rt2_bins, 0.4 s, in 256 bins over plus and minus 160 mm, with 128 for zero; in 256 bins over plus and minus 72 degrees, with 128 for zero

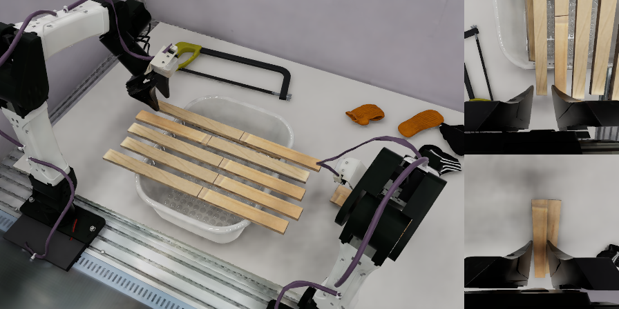R 320 -321 27, 25 48 -84, 97 -12 22, 28. L 314 211 165, 6 -66 -75, -100 1 -8, 41. Camera -300 -279 904, 56 28 -78, 44 -90 0

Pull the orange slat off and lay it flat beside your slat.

0 128 128 128 128 128 128 213 128 128 128 128 128 128 138
